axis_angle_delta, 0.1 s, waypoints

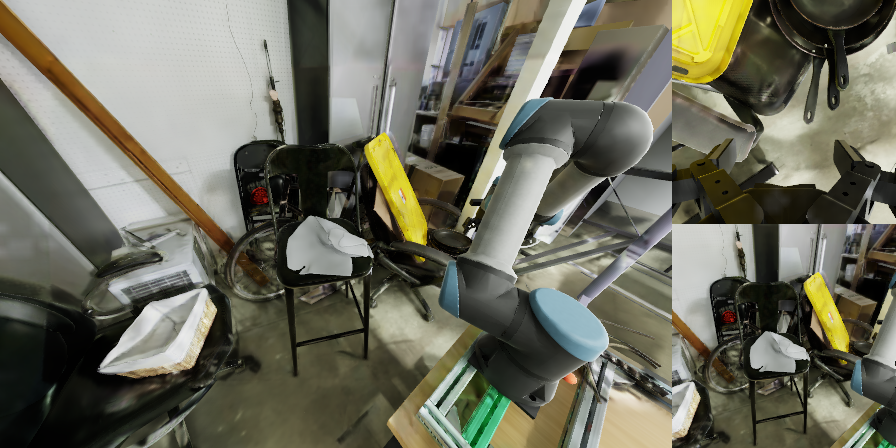R 329 -580 770, 7 -6 -100, -60 -80 1, 85. Camera 82 478 1396, 65 -50 -57, -60 -80 2

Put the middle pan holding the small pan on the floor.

position: -0.2 -10.4 -8.3; rotation: -0.41 -0.75 0.51 2.6
